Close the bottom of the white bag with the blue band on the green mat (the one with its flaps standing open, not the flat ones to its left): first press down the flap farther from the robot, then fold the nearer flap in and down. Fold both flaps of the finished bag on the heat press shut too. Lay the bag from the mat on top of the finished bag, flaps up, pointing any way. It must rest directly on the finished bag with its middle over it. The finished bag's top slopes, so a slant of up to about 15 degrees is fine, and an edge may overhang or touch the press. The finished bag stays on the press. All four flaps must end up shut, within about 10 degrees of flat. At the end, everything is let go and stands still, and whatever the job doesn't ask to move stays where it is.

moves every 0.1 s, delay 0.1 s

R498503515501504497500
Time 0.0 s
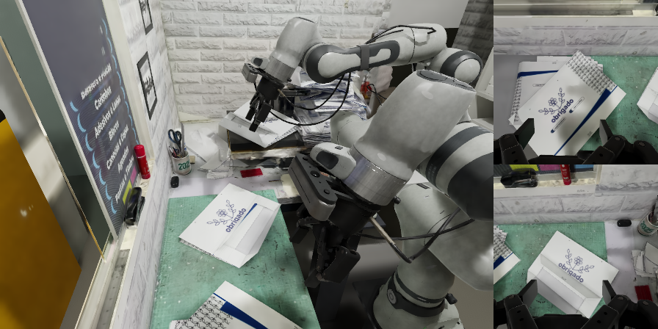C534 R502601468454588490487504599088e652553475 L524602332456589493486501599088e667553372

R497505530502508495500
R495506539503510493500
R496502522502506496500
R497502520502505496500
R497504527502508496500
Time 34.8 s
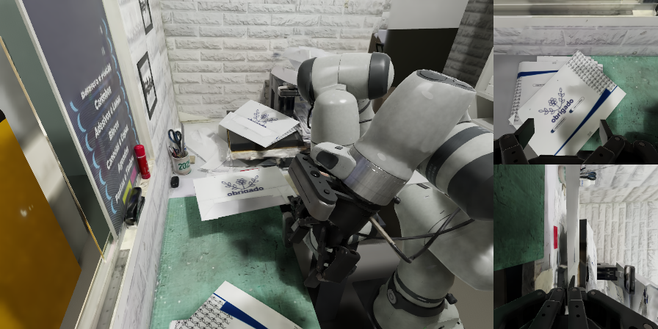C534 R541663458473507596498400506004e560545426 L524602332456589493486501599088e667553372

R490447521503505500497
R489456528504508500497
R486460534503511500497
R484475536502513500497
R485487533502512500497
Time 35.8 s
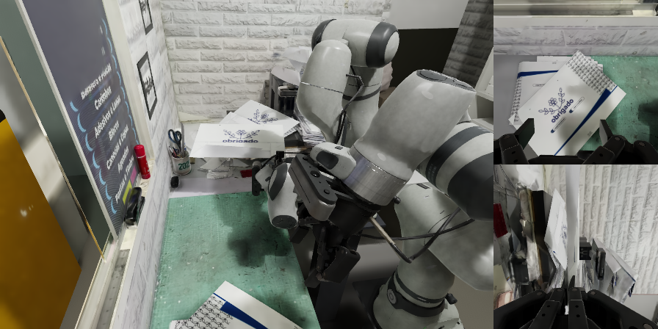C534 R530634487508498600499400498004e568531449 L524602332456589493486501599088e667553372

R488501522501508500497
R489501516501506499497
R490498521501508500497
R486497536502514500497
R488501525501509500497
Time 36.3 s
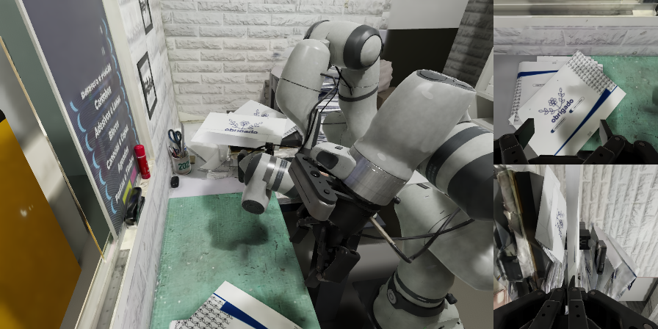C534 R525633502529496596498400497004e561533453 L524602332456589493486501599088e667553372

R490502517501507499497
R491500520502509499497
R488500533502513500497
R486504536502514500497
R488504530503513500497
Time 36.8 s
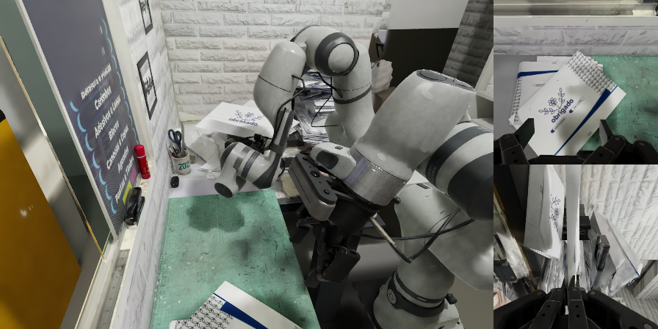C534 R521634514544494589497400495004e551537456 L524602332456589493486501599088e667553372

R491503523503512499497
R492506527503514499497
R493507529503515500497
R493506522502511500497
R494508521502511500497
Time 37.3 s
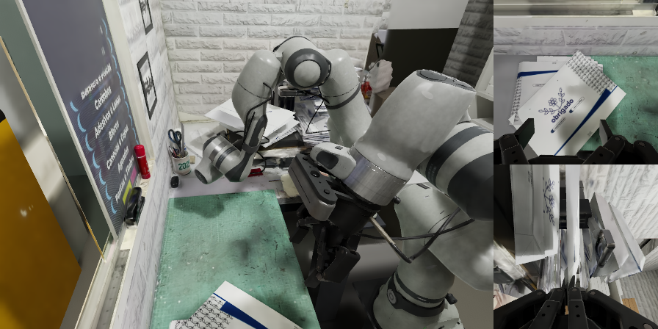C534 R517636530567490574495401491004e537547461 L524602332456589493486501599088e667553372

R497507516503511499497
R496508521503512499497
R496506515502507500497
R497503508502505500497
R497502505502505500497
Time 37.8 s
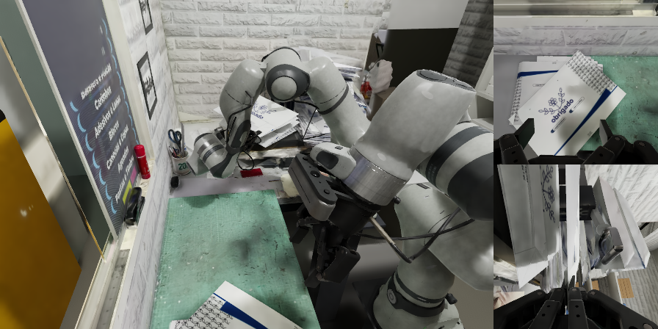C534 R517639536577487563493401488004e528556466 L524602332456589493486501599088e667553372

R498505511502506499497
R499506512501505499497
R498503508501504500497
R497502505501504500497
R499503507501504500497
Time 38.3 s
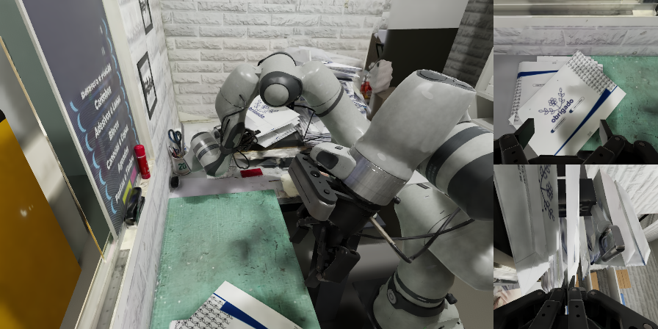C534 R516640540582486555492401487004e525560468 L524602332456589493486501599088e667553372

R499505508501504499497
R499503506
R499501502
hold
hold
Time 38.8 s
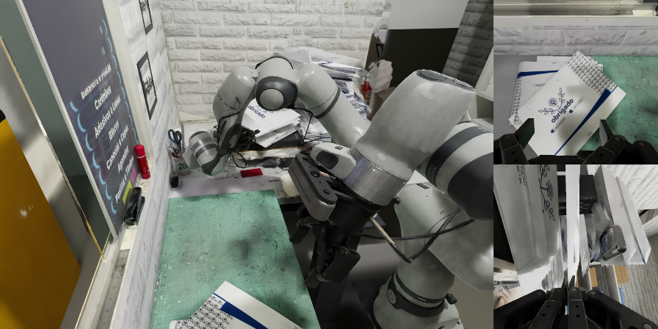C534 R516641542584485552491401486004e523563469 L524602332456589493486501599088e667553372

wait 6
R499507501
R499514501
R499519500
R500517499
R499515499
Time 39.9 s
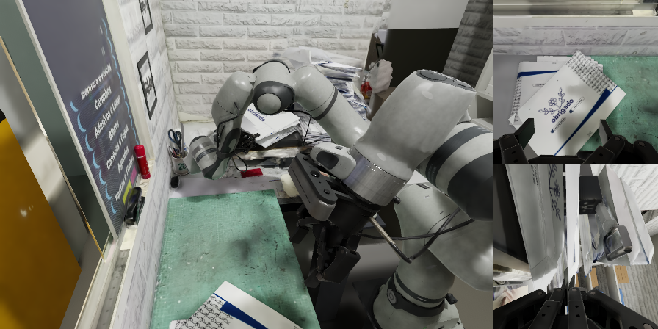C534 R516647542584484553490401486004e521567469 L524602332456589493486501599088e667553372

R499515500
R500511500
R500509500500501501535
R500507500500501501535
R500507500500500500532
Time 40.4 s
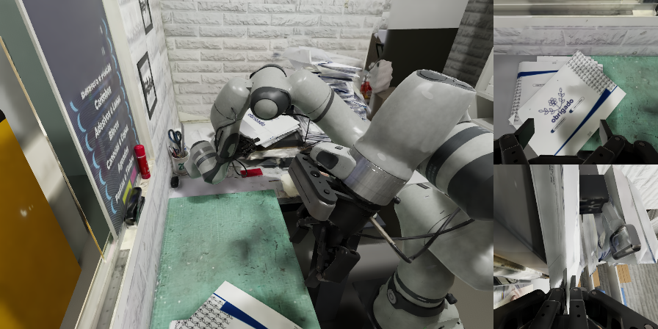C534 R516652543584485552491401486015e519570470 L524602332456589493486501599088e667553372

R501508501500500500523
R500508500500500500515
R499508501500500501506
R500508500
R500505500
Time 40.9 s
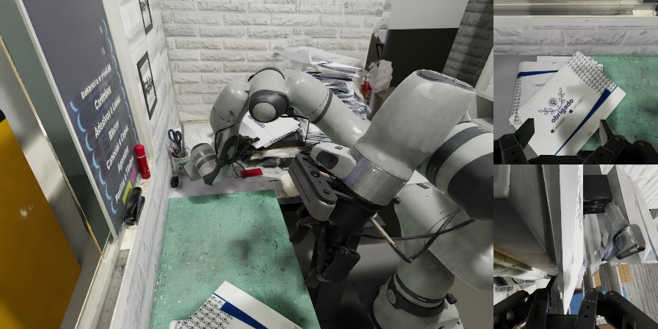C534 R516656543584485553491401486039e518572470 L524602332456589493486501599088e667553372

hold
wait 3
R495502488
R491503476
R487502467
R487501468499500500500
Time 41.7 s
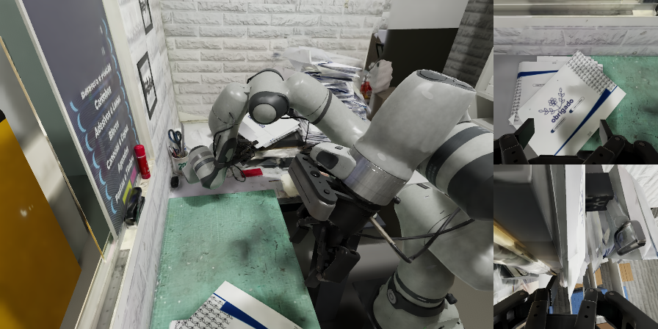C534 R514657537584486553492401486039e518572469 L524602332456589493486501599088e667553372

R492486481495500507514
R496470491491500513514
R500459496489499517526
R502461495489499517517
R501468495490498515528
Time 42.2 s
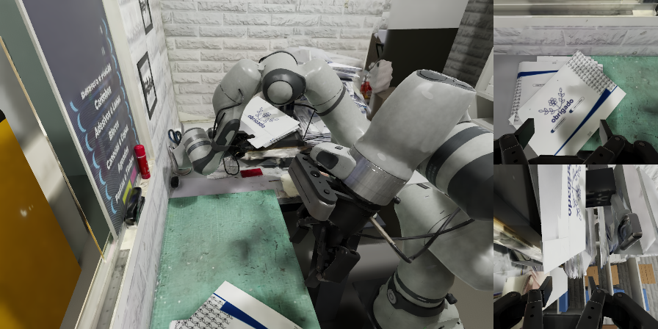C534 R510643528583512554514401500059e530554466 L524602332456589493486501599088e667553372

R500467495489498516521
R501479497493499509513
R503495499
R501509501501500497500
R498506501
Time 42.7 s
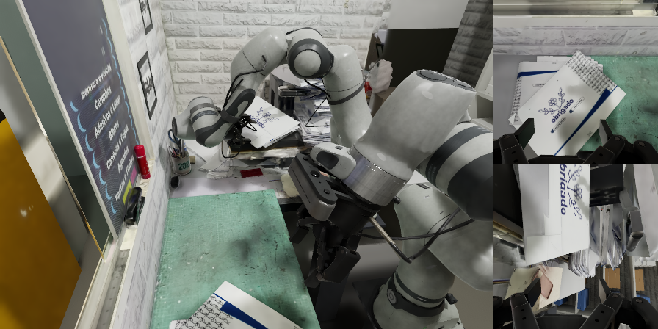C534 R510636527580527553526404510081e544541468 L524602332456589493486501599088e667553372

R499496500
R501496500
R501502500
R500503500
R499500500
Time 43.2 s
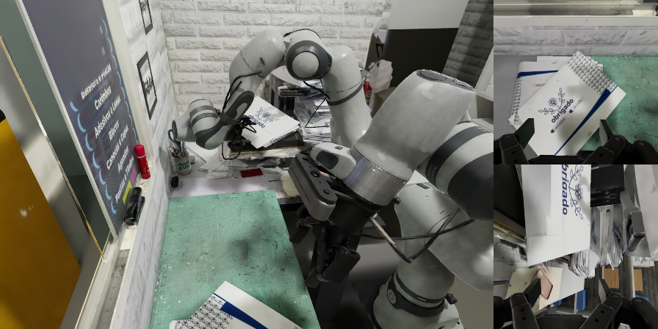C534 R510635527580528553527404510081e543542468 L524602332456589493486501599088e667553372

hold
hold
hold
hold
hold
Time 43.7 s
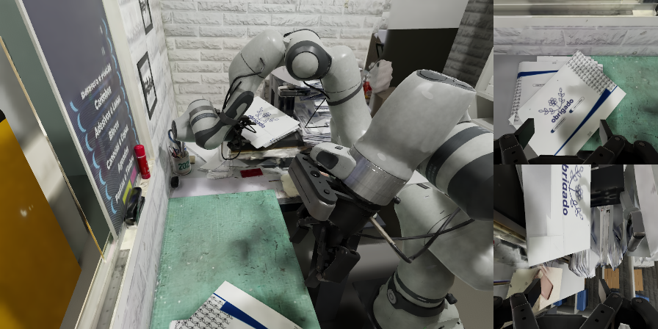C534 R510635527580528553527404510081e543542468 L524602332456589493486501599088e667553372

hold
hold
hold
hold
hold
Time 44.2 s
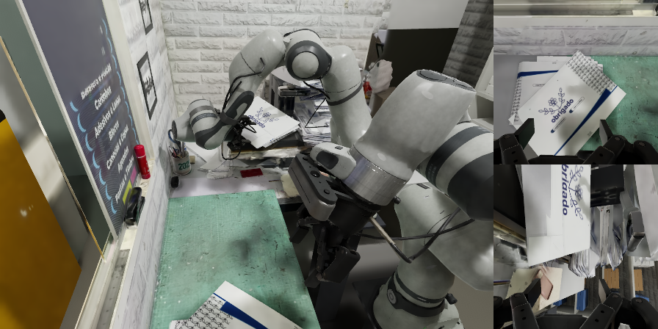C534 R510635527580528553527404510081e543542468 L524602332456589493486501599088e667553372

hold
hold
hold
hold
hold
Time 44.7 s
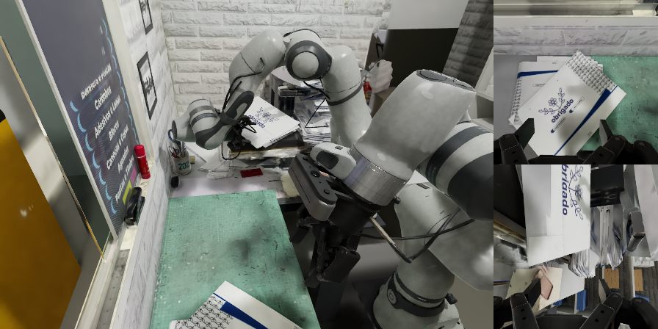C534 R510635527580528553527404510081e543542468 L524602332456589493486501599088e667553372

done
